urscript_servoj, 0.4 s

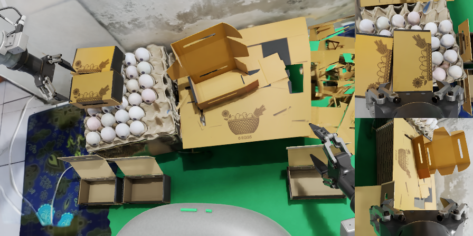R joints -67 7 -25 111 -21 -5 25, 366 -259 267, 74 47 -47, 51 6 86, 97. L joints 122 53 -35 -71 -66 -10 47, 512 395 320, 1 -20 -98, -100 -9 1, 96. Camera 161 -203 1006, 32 33 -89, 10 -94 -32
servoj([-1.1718, 0.1154, -0.4278, 1.9452, -0.3598, -0.0905, 0.4414]) # right
rq_move(0) # right
servoj([2.1328, 0.9273, -0.6161, -1.2428, -1.1478, -0.1702, 0.8289]) # left
rq_move(3) # left

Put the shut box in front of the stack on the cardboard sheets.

servoj([2.1449, 0.9177, -0.6402, -1.2311, -1.1281, -0.1670, 0.8336]) # left
rq_move(0) # left
